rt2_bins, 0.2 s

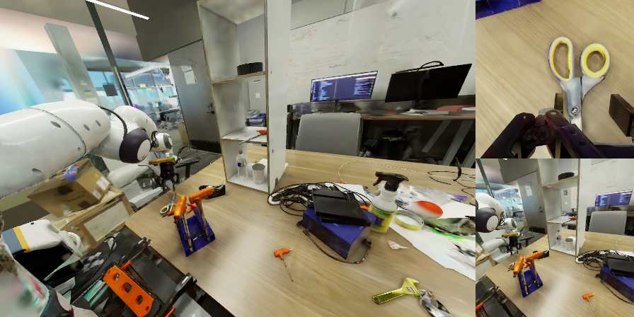R 459 388 76, -43 -45 -78, -73 69 0, 45. Camera 146 -367 552, 72 55 -42, 56 -82 -10

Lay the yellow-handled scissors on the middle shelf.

0 125 124 113 127 130 128 115
